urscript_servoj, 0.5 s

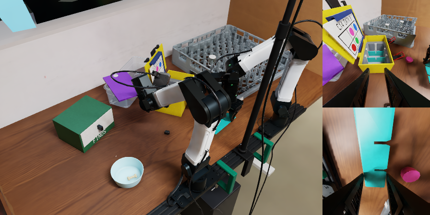R joints 46 87 48 -53 -3 -52, 153 -93 48, -8 -1 -100, 99 10 -8, 45. L joints -2 83 42 -1 52 34, 345 110 164, 45 -79 -42, -87 -49 -1, 30. Camera -356 698 881, 58 -48 -66, -63 -77 0
servoj([0.7984, 1.5216, 0.8309, -0.9329, -0.0480, -0.9036]) # right
rq_move(137) # right
servoj([-0.0321, 1.4568, 0.7358, -0.0185, 0.9039, 0.5932]) # left
rq_move(176) # left

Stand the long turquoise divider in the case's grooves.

servoj([0.6510, 1.5414, 0.9254, -1.0671, -0.1279, -0.9487]) # right
rq_move(165) # right
servoj([-0.1072, 1.4335, 0.7545, -0.0369, 0.8261, 0.7062]) # left
rq_move(175) # left
